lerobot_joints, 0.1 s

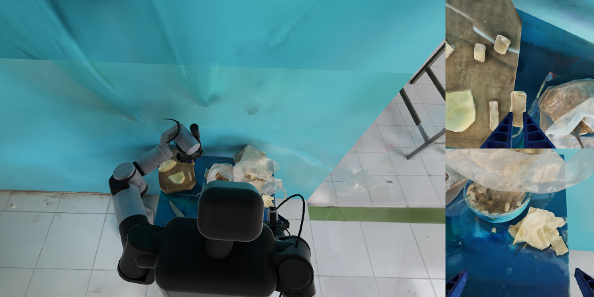R joints 47 -20 14 -143 -7 30 -88, 251 -215 89, 82 12 -56, 14 -99 -1, 103. L joints -70 44 -52 -79 65 85 20, 488 153 138, 22 -1 -98, 37 -92 9, 12. Camera -134 -2 1277, 53 1 -85, 5 -100 3
{"right_j1.pos": 47.0, "right_j2.pos": -20.1, "right_j3.pos": 14.0, "right_j4.pos": -142.9, "right_j5.pos": -6.6, "right_j6.pos": 30.5, "right_j7.pos": -87.7, "right_grip.pos": 100, "left_j1.pos": -70.3, "left_j2.pos": 44.5, "left_j3.pos": -51.8, "left_j4.pos": -79.2, "left_j5.pos": 65.1, "left_j6.pos": 85.4, "left_j7.pos": 20.2, "left_grip.pos": 12}

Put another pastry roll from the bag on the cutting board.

{"right_j1.pos": 47.0, "right_j2.pos": -20.1, "right_j3.pos": 14.0, "right_j4.pos": -142.9, "right_j5.pos": -6.6, "right_j6.pos": 30.5, "right_j7.pos": -87.7, "right_grip.pos": 100, "left_j1.pos": -67.5, "left_j2.pos": 44.0, "left_j3.pos": -52.8, "left_j4.pos": -75.0, "left_j5.pos": 63.7, "left_j6.pos": 81.5, "left_j7.pos": 24.0, "left_grip.pos": 9}
